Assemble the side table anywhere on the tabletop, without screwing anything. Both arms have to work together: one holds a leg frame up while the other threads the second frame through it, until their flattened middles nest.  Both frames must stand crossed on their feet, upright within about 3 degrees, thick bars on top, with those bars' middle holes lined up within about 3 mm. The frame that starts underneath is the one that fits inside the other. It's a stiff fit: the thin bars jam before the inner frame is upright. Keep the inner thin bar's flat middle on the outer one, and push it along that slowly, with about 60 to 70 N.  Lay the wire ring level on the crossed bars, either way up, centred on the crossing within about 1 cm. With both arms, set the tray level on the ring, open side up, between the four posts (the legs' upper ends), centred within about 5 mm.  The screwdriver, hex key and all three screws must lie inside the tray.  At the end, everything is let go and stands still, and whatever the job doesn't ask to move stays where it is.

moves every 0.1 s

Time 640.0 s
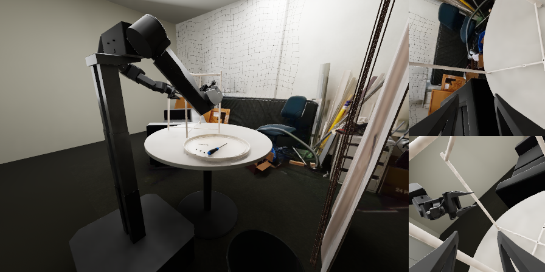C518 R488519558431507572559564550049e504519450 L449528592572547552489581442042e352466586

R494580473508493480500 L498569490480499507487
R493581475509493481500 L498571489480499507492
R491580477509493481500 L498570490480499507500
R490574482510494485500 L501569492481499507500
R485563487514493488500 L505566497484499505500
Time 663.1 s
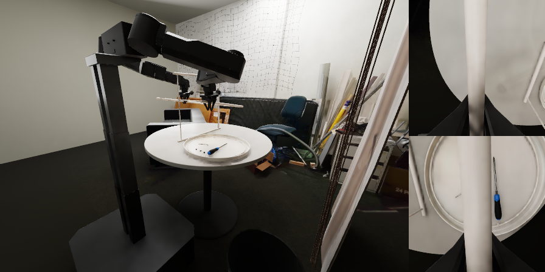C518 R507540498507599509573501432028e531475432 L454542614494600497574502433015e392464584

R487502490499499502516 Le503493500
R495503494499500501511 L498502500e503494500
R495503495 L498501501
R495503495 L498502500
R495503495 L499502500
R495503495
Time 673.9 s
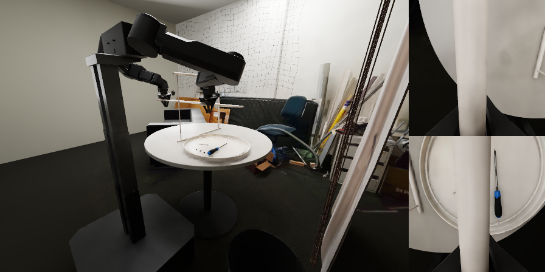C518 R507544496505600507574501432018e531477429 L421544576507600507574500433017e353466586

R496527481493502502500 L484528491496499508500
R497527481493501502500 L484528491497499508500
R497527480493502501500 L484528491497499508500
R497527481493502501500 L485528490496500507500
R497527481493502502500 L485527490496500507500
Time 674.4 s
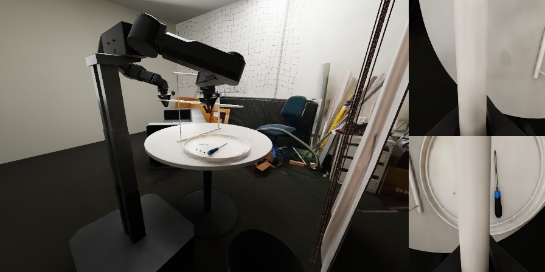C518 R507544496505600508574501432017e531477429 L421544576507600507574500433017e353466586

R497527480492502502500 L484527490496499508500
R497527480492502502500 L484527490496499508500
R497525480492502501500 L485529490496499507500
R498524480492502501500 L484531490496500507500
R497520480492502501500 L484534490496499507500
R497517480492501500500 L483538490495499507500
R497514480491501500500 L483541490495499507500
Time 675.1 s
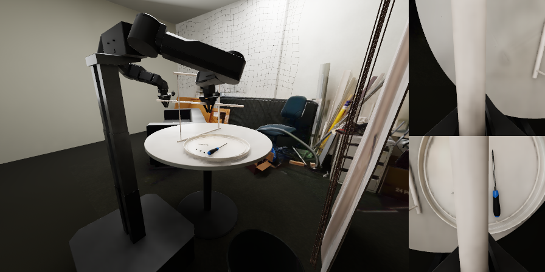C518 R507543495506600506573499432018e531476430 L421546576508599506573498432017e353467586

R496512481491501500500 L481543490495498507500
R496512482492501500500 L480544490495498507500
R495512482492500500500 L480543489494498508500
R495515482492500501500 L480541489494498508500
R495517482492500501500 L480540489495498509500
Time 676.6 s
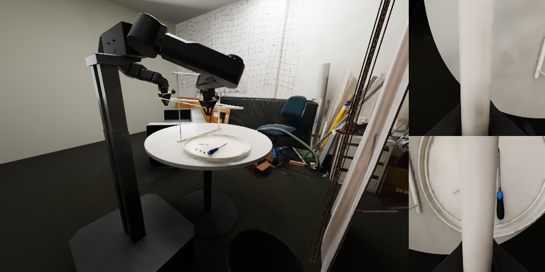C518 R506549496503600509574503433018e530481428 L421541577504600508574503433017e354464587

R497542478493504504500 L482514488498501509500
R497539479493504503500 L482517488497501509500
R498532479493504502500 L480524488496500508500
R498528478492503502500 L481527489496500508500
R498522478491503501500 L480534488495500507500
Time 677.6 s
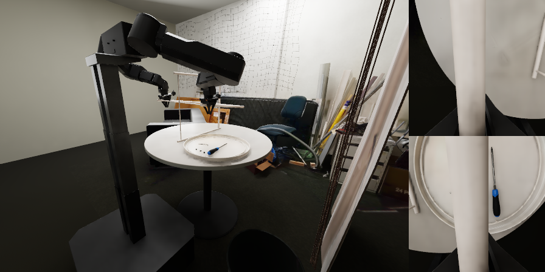C518 R508544495506600505572499431018e531477430 L422546576508599506573498431017e353467586

R494506483492500499500 L477549491494497508500
R493508483491499500500 L477547491494497508500
R494511482492499500500 L478544490495498508500
R495513483493500500500 L479541489495498508500
R495520481493501502500 L480535488495499508500
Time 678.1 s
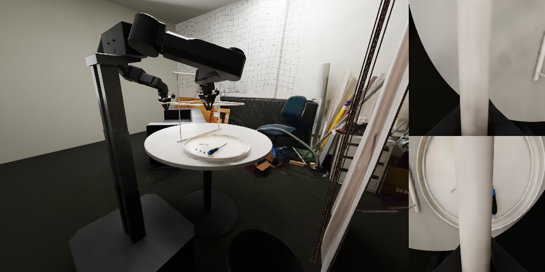C518 R507539495509600503573496432017e531473433 L422551576510599504574496432017e352470585

R496524481493501502500 L479531488496499509500
R496531480494501503500 L479525489497499510500
R496537480494502504500 L479519489497499510500
R496543478495503505500 L480513490498500510500
R496547478494504505500 L480509489498501510500
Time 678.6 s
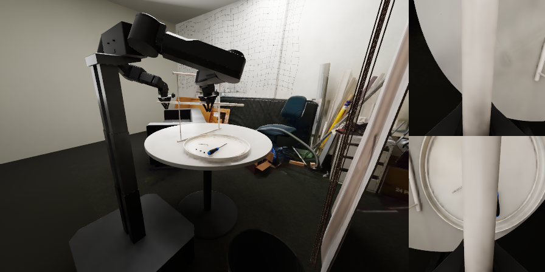C518 R506542496507600507575499433017e531476431 L421548577507600506575498433017e353468586

R496549478494504505500 L481507489499501510500
R496549478494504505500 L481507488499501510500
R497547478494504505500 L482509487498501510500
R497545478493504504500 L483510485497502510500
R498540478493504503500 L483515485497502510500
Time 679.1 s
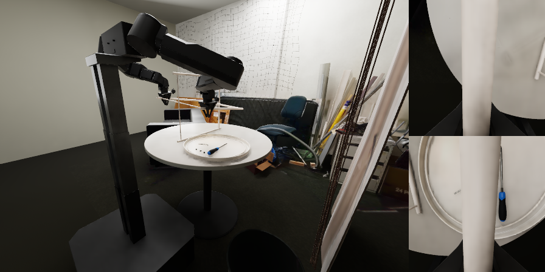C518 R506551496503600509574504433018e529482428 L421540577504600509575503433017e355463587

R498537478492504503500 L482518486497501509500
R498532478492504503500 L481523487496501508500
R498528478492504502500 L481527488496501508500
R498522478491503501500 L480533488495500507500
R498516478491503501500 L479539488494500507500e497522497
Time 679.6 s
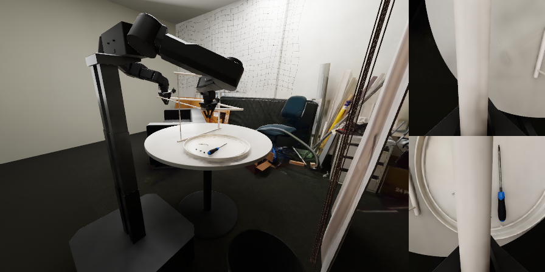C518 R506551495503600508573504432018e529482427 L422540576505599509573503432017e355463587

R498510480491502500500 L478545488494499507500
R498506481491501499500 L477550488493498507500
R497504482491500499500 L477550489493497507500
R495503483492499499500 L477550490493497507500
R495504484492499499500 L478548490494497507500
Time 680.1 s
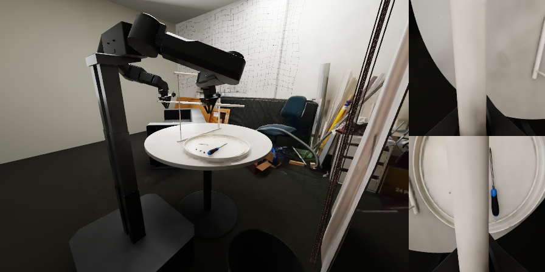C518 R508544494506600504572499431018e531477430 L422547575509599505573497431017e353469586

R493506484492499499500 L478546491495497507500
R494508485493500500500 L479542490495498508500
R495511484494500501500 L480540488494499508500
R496515483494501501500 L481536487495499508500
R497517482494501501500 L481533487495499508500
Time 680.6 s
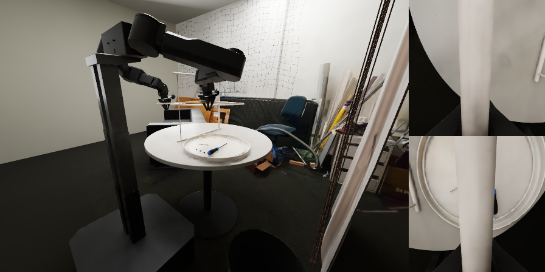C518 R506540496508600503573496432017e531473433 L422552577510599504574496433016e352472585

R497518482494501501500 L481532487495499508500
R498519482494501501500 L481532487495499508500
R498519482494501501500 L481532487496499508500
R498519482493501501500 L481531487496499508500
R498519482493501501500 L481531487496499508500
R498519482494501501500 L481531486495499508500
R498519482494501501500 L482531486495500508500
R498519482494501501500 L481531486495500508500
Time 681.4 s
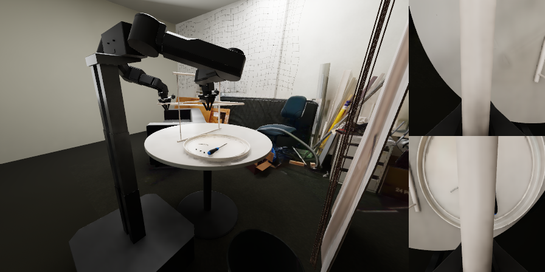C518 R506540496508600503574496432017e531473433 L422552577510599504574495433016e352472585

R498522481494502502500 L481529487496500509500
R498524481494502502500 L481527487496499509500
R498530480494502503500 L481522487497500510500
R498536480495502504500 L481517488497500510500
R497543479495503504500 L481511488498501510500
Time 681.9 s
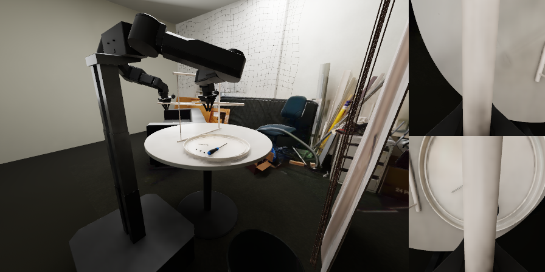C518 R506542496507600506575498434017e531475431 L421550577508600505575498434016e353471585

R497546479494504505500 L481507489499501509500
R497547479494504505500 L482506488499501510500
R497547480495504505500 L482506488498501510500
R497545480494504505500 L483508488498502509500
R497544480494504504500 L484509487498502509500
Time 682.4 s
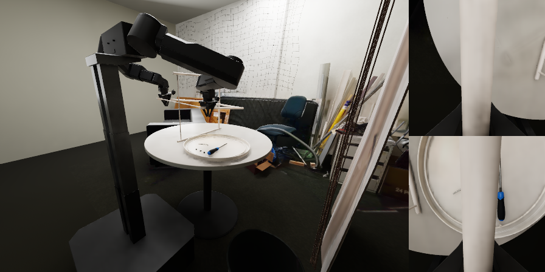C518 R506550496503600509575504433017e529482428 L421542577504600509574502433016e354466586

R498540480493504503500 L483514487498501509500
R497537479493504503500 L483516488497501509500
R497530480493504502500 L482523489497500508500
R497527480492503502500 L482527490497500507500
R500500500500500500500 L500500500500500500500
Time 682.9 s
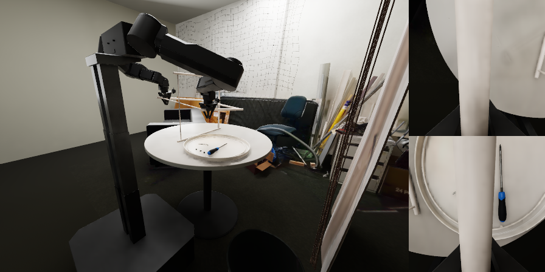C518 R506552495502600509574504433018e529483427 L421540577503599509574504433016e355464587

R500500500 L500500500
R500500500 L499500501
L498501502
L498501502
R502502498499501500500 L498502502
R502503497 L497504501500499502500
R501504497 L496505499
R502506496499502500500 L496506499500499502500
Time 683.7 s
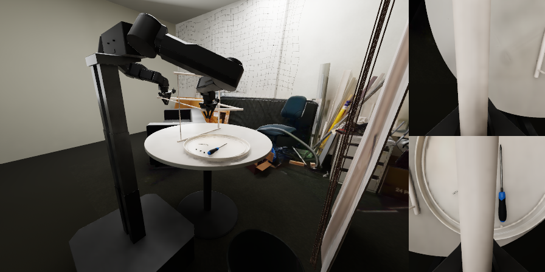C518 R506552495502600509574504433018e529483427 L421540577504599509573504432016e355464587

R502508494 L496507497
R502509493 L495509496499500503500
R502511492498502500500 L495511495499500504500
R502513492498503500500 L494512494499500504500
R502515491497503500500 L493514494499500505500
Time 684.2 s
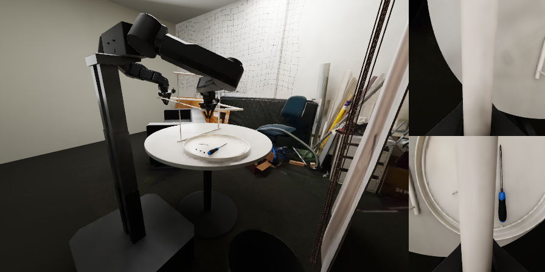C518 R506552495502600509574504433018e529483427 L421540577503599510574504433016e355464587

R502516490497503501500 L492515493498500505500
R502517488497503501500 L491517492498501505500
R502519487496504501500 L491518492498501505500
R502519488496503501500 L490518492498501506500
R502519488496503501500 L490518492498501506500
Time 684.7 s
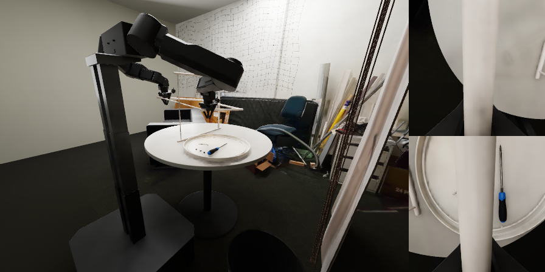C518 R506552495502600510574505433018e529484427 L421540577503599510575505434016e355464587

R502519487496503500500 L491518492498501505500
R502519487496503501500 L491518492498500505500
R502519487496503501500 L490518492498500505500
R502519487496503501500 L491518492497501505500
R502519488496503501500 L491518492497501505500
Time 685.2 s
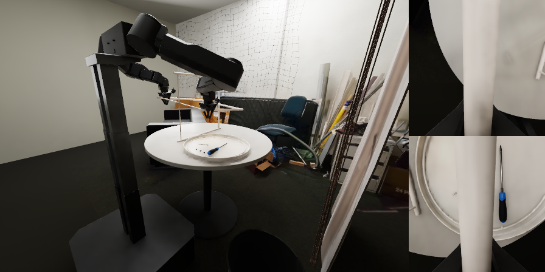C518 R506552496502600510574505433018e529484427 L421540577502599510575505434016e355464587

R501519488496503501500 L490518492498500505500
R502518488496503501500 L490518493498500505500
R502518487496503500500 L490518492497501505500
R502517487495503500500 L490520492497500505500
R502515487495503500500 L489523492497500505500
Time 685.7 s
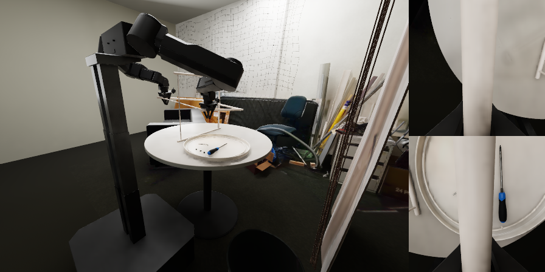C518 R506553495502599510574505433018e529484427 L421540577503599510574505433016e355464587

R503511485494503500500 L488528492496500505500
R503507485493503499500 L487534492496500505500
R502503486494501498500 L485539492495499505500
R500501486494500498500 L484541493495498505500
R500500486494500498500 L484543493494498505500
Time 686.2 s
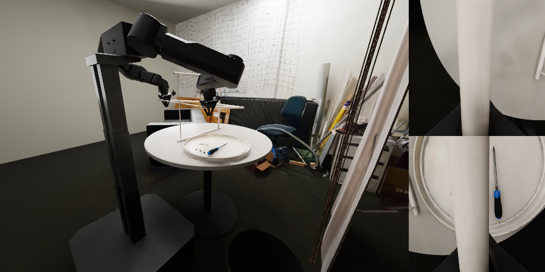C518 R507547495505600506572501431017e530480429 L422545576506600508574501432016e354468586

R499500486493501499500 L485543492494498505500
R497502486493500499500 L484541493495498505500
R497504486493500499500 L484539493496498505500
R498507486494501499500 L485536492496498505500
R499509486494501500500 L485535490496498506500
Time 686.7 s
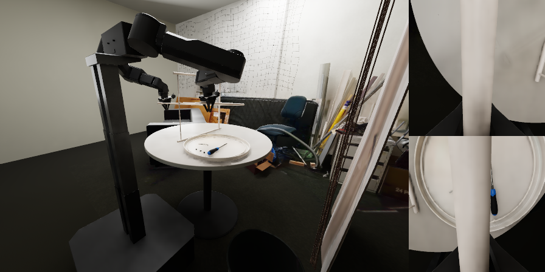C518 R507542495508600503573497431018e531475432 L422551576509599505574497433016e353472585

R499514485495501501500 L485530490496499507500
R500518485496501501500 L484526491497500507500
R500524484496502501500 L485520491498500508500
R500529484496503502500 L484515491498500508500
R500535483496503503500 L485510491499500508500
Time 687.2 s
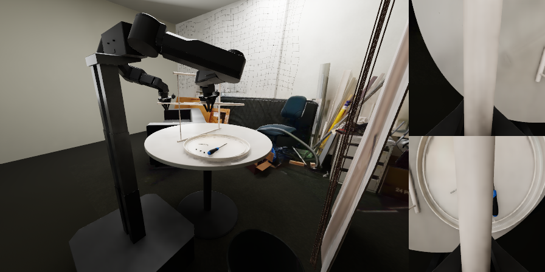C518 R507542495508600506574498432018e531476431 L421551577507600505575498434016e353471585

R499539483496503504500 L485505492499501508500
R499541483496504504500 L486504491499501508500
R500541483495504504500 L487503491500501508500
R500540483495504504500 L487505490500502508500
R500538483495504503500 L488506489499502508500
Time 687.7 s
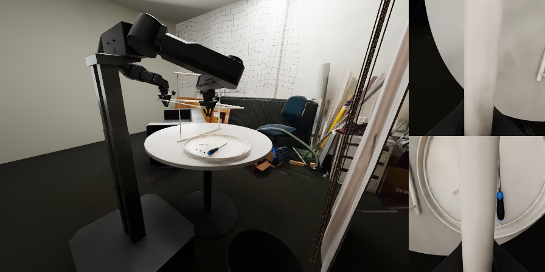C518 R506550496503600509574503433018e530482428 L421543577503600509575504434016e355467586

R501534483495504502500 L487510489498501507500
R501531483495504502500 L487513489498501507500
R502526483494504502500 L486519489497501506500
R502522482493504501500 L487523489497501506500
R503516482493504500500 L486528489496501505500
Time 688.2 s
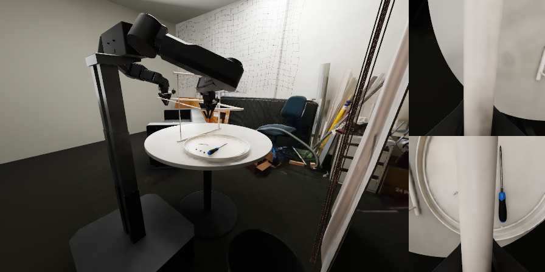C518 R506552495503600509573504432018e529483427 L421541577503599510575505434016e355465586

R503511482492503499500 L485533489495501505500
R503506484493502499500 L484539489495500505500
R501503485493501498500 L483542490494498505500
R500501485493501498500 L483544490494498505500
R499501486493500498500 L482544491495498506500
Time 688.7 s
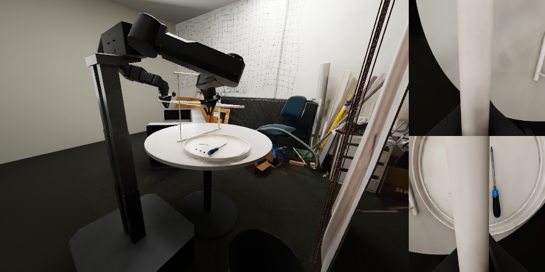C518 R508547494506600505572500431018e530479429 L422547576507599507574500433016e354469586

R498503487494500499500 L482542492495498506500
R498505486494500499500 L483540491495498506500
R499507485494501500500 L484538490495499506500
R500509485494501500500 L484536489495499506500
R500514485494502500500 L484531489496499507500
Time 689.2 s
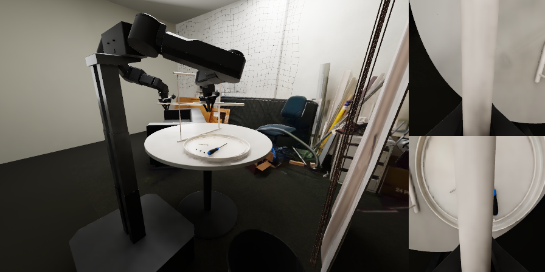C518 R507542495508600504573497432018e531475432 L422552576509599505574497433016e353472585

R500518484495502500500 L484527490497499507500
R500524484496502502500 L483521491498500508500
R499529484496502503500 L483516491498500509500
R500536483496503503500 L484510491499500509500
R500540482496503503500 L485506492500501508500
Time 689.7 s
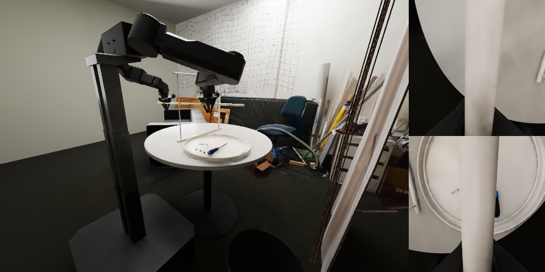C518 R507544495507600507574500433018e531477430 L421550577506600506575500434016e354471586

R500541482495504504500 L486505490499502508500
R500542482495504504500 L486504490499501508500
R500540483495504503500 L486506490499501508500
R500539482495505503500 L486507490499501508500
R500500500500500500500 L500500500500500500500
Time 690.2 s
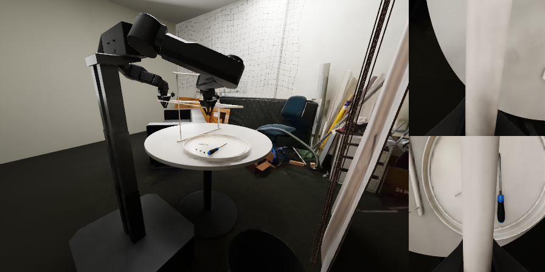C518 R507548497505599511575504434018e530481428 L419546577500600508575505435016e355467586

R500500500500500500500 L500500500500500500500
R501493501 L494505498499499503500
R501494500 L495504498
R501495502 L497503499
R502496502 L498503499
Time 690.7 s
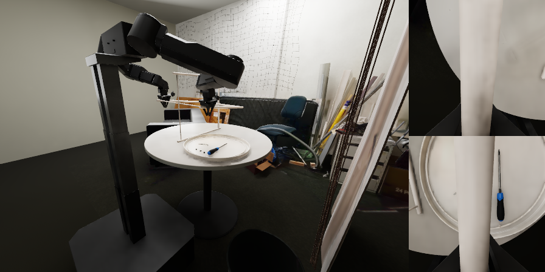C518 R506548496504599509575503434018e530481428 L419546576500600508575505435016e355467586

R502496502 L498502499
R503496502 L498502499
R503498501 L498504499
R502500500500501499500 L498504498
R502502498 L499505497
R503504497499501500500 L499507496498501500500
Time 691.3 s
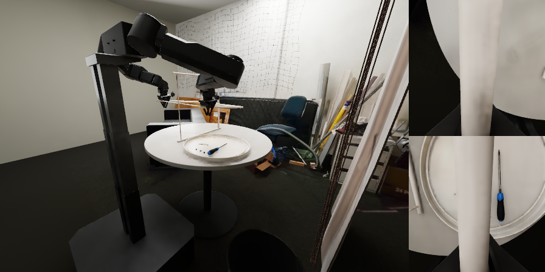C518 R506548496504599510575503434018e530481428 L418546576499600508575506434016e355467586

R503505495 L499508494
R504506494498502500500 L499510493
R504507492497503500500 L498511493498501501500
R505509491497503500500 L499512491497502501500
R505511490497502500500 L498514490497501501500
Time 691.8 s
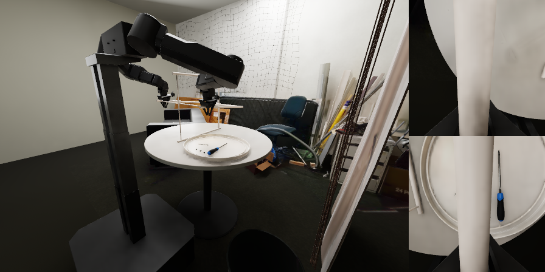C518 R506548496504599510575503434018e530481428 L419546576501600508575504434017e354467586

R505512488496503500500 L498515490
R505514487495503500500 L497516489497501501500
R505516486495503500500 L496517489497502502500
R504516487495503500500 L496517489497502502500
R504516487495503500500 L495516489497501503500
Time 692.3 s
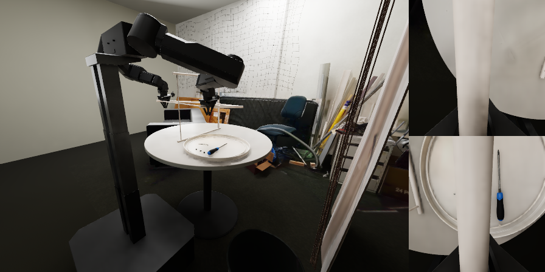C518 R506547496504599509575503433018e530480428 L419547576502600507575503433017e354468586

R504516487495503500500 L495516489497501503500
R504516487496503500500 L495516490497501503500
R504517487496503500500 L495516490497501503500
R504517487495503500500 L495516490497501503500
R504517487495503500500 L495516490497501503500
R504516487495503500500 L495516490497501503500
R504515486495503500500 L495519490497501503500
R504513486494503500500 L494523489497501502500
R504509485494502499500 L493528489496501502500
R503507485493502498500 L492532489495500503500
R503506485493502498500 L491534489495499503500
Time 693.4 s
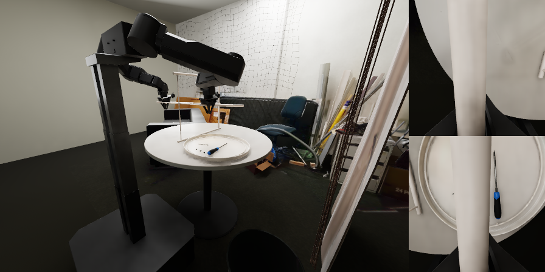C518 R507544496506600507574500432018e531478429 L420550575505600506573500432017e353470586

R501505486493501499500 L490534490495498504500
R501505485493501499500 L490534490495499504500
R501504485493502499500 L490536490495499504500
R501503485494502499500 L490536489495499503500
R502503486494502499500 L490537487495499504500
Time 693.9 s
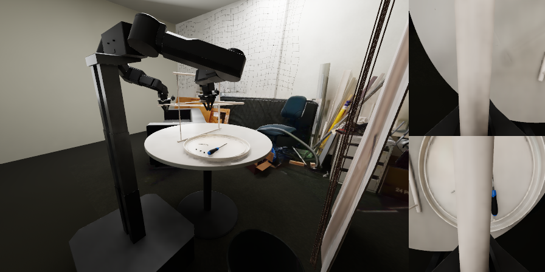C518 R507539496509600505574497433018e531473432 L420555575508600504574497433017e352474585

R502505486494502499500 L489535487495499504500
R503506487494502499500 L489534486495500505500
R503511486495502499500 L489529486496500505500
R504515485495502500500 L488525487496500506500
R504521484495503501500 L488519487497500507500
